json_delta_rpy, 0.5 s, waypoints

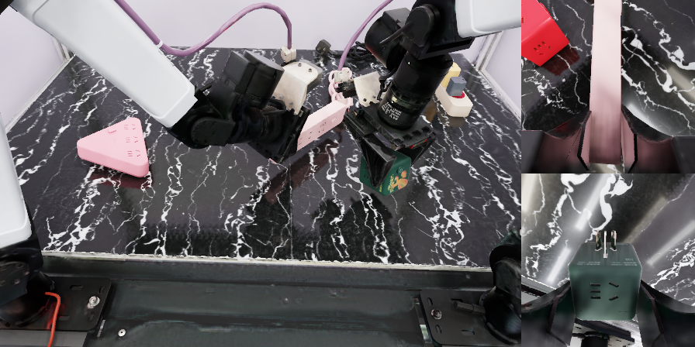R 220 -195 64, 11 12 -99, 56 -83 -4, 57. L 297 -33 54, 66 -56 -50, -68 -73 -9, 27. Camera -201 4 464, 71 1 -70, 3 -100 1

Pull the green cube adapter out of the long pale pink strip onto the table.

{"right": {"position": {"x": -11.8, "y": -7.6, "z": -3.3}, "rotation": {"roll": -2.1, "pitch": 2.8, "yaw": -0.1}, "grip": 0.51}, "left": {"position": {"x": 9.4, "y": 0.4, "z": 18.8}, "rotation": {"roll": -2.4, "pitch": -1.6, "yaw": 3.5}, "grip": 0.14}}
